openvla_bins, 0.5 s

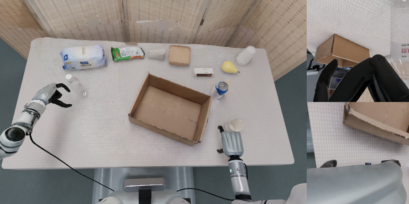R 317 182 884, -26 11 96, 8 -99 13, 94, tips -4 81 137, -10 160 141, -18 80 87, -32 84 75, -49 86 65. L -382 -18 828, 75 7 66, -29 -86 43, 69, tips 22 83 131, 41 140 145, 31 82 79, 47 86 69, 60 82 57. Camera 969, 4 -33 -94

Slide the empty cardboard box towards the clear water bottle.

87 157 140 105 22 180 255 128 128 128 128 128 128 128 128 128 128 128 128 128 128 128 225 174 169 118 164 151 190 128 128 128 128 128 128 128 128 128 128 128 128 128 128 128
